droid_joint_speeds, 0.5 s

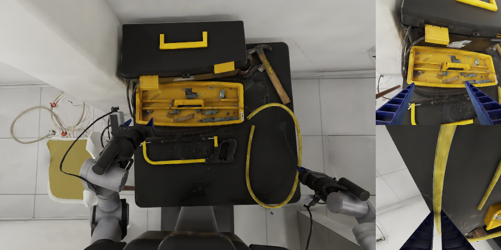R joints 31 -85 7 -102 -100 25 88, 231 -462 91, 29 19 -94, 18 95 24, 13. L joints -20 15 6 -138 23 103 64, 422 183 282, 68 -19 -71, 2 -96 28, 90. Camera 307 -31 1200, 10 4 -99, 0 -100 -4

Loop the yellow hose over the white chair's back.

[0.47, 0.01, -0.74, -0.07, -0.53, 0.42, -0.48, 1.00, -0.21, 0.15, -0.06, 0.08, 0.26, 0.22, -0.59, 0.22]
